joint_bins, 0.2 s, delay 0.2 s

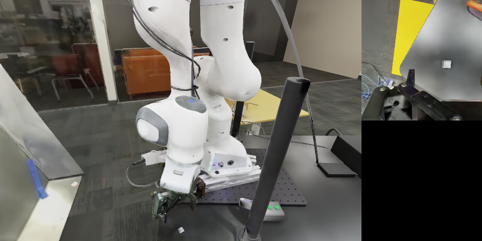R joints 41 6 3 -167 -102 180 24, 125 228 64, 9 5 -99, -86 -49 -10, 88. Camera 114 581 556, 1 -88 -47, -100 -1 0

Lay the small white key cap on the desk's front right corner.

128 128 128 128 128 128 129 255
